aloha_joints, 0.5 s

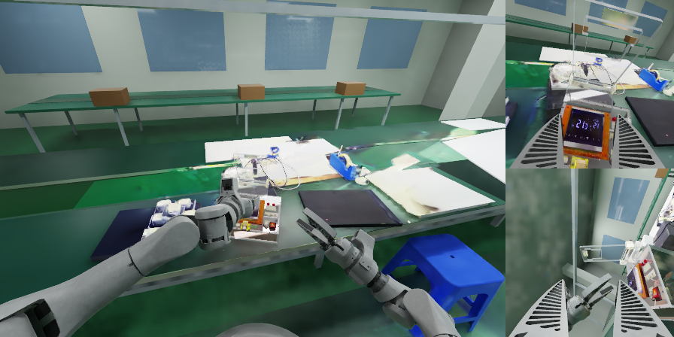R joints -72 -12 16 -68 50 -43 74, 384 -143 212, 62 71 33, 46 1 -89, 89. L joints 51 39 44 -120 -73 22 54, 495 55 197, 86 -18 -48, -9 -98 20, 91. Base. Camera -118 26 685, 87 0 -50, 0 -100 1
[0.895, 0.678, 0.762, -2.095, -1.272, 0.384, 0.946, 0.76, -1.249, -0.206, 0.275, -1.191, 0.869, -0.745, 1.285, 0.74, 0.000, 0.000, 0.000]

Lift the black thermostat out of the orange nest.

[0.849, 0.617, 0.772, -2.036, -1.240, 0.550, 0.972, 0.88, -1.237, -0.241, 0.242, -1.142, 0.913, -0.722, 1.296, 0.74, 0.000, 0.000, 0.000]
